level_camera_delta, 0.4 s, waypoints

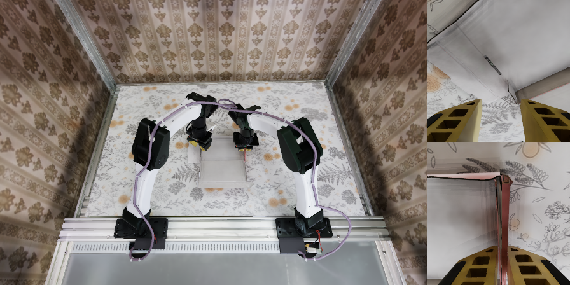R 108 924 503, 0 100 -1, 100 0 -1, 5. L -87 882 496, -4 98 -18, 84 -6 -53, 34. Camera 946, -3 86 50, 100 3 0

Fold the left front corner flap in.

R500500500500500500495 L495499528508542495501
